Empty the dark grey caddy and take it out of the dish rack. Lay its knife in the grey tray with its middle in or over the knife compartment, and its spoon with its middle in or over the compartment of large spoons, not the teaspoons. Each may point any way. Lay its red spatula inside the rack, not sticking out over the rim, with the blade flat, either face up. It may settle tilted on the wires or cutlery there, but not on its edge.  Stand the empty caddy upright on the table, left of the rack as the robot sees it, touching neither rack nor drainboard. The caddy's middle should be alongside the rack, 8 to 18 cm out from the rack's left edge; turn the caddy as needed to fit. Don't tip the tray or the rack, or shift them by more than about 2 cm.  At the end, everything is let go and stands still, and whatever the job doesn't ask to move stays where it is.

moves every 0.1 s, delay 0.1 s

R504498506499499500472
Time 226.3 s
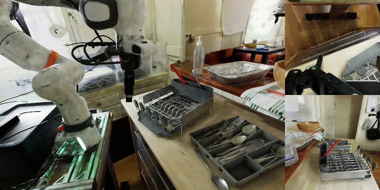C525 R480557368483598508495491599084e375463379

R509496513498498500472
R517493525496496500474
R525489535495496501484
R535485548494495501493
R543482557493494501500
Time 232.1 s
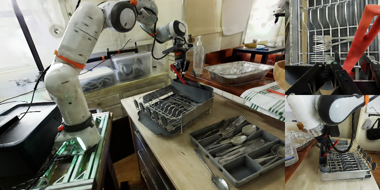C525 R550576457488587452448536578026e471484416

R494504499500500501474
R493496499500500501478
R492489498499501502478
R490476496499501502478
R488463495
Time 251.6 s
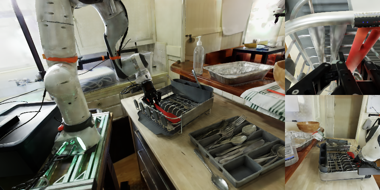C525 R509609426530582451585500552021e446461402

R500499501500500500512
R500499502500500500506
R500493502
R500487502
R499473502
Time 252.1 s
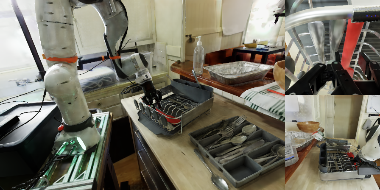C525 R510608426530582451585499552033e444460401

R498462501
R503448503503500504507
R508439504506500505507
R526442509514502510505
R543449514520503514500
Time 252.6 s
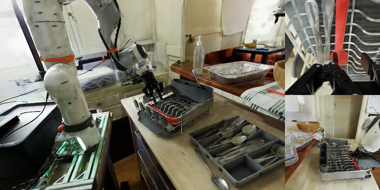C525 R513591428528585454586499550040e436456397

R559461519526504517500
R570472525529504518500
R576481528531505519500
R578486532531504519500
R580489534531504519500
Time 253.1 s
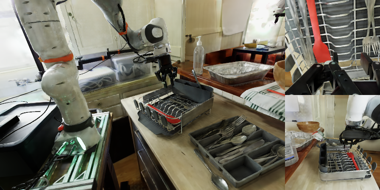C525 R533575434507599485590500543040e437457393

R580489534530504520500
R579488535530504520500
R580487535530504520500
R576488533528504518500
R572490531527503517500
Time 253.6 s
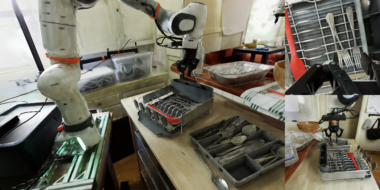C525 R557567443486597520593506537040e458466393

R562493527523503514500
R555495525520502512500
R544498520516501509500
R535499517513501507500
R525502513510500504500
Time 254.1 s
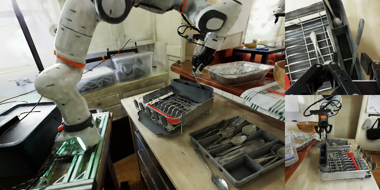C525 R573563449474588539593511535040e475480392

R518503510507500503500
R512503507505500502500
R509503506504500502500
R507503505504500502500
R507504504504500502500
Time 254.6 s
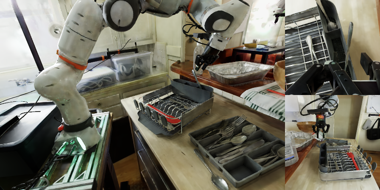C525 R576562450473586542593511536040e480485392

R506505503503501501500
R505505501
R503503501
hold
hold
